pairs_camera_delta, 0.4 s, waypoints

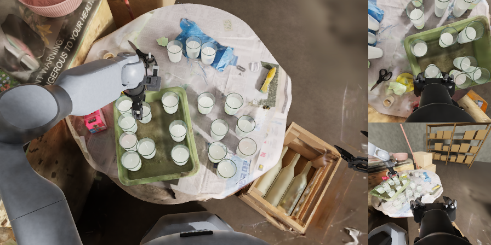R 460 47 749, -35 -49 80, 89 -44 12, 90. L -161 -48 1042, 0 36 93, -8 93 -35, 78. Camera 1038, 0 -35 -94

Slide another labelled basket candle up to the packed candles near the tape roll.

L: position x=+0 y=-4 z=-10 rotation rx=-0.1 ry=+0.0 rz=-0.2 grip=-1
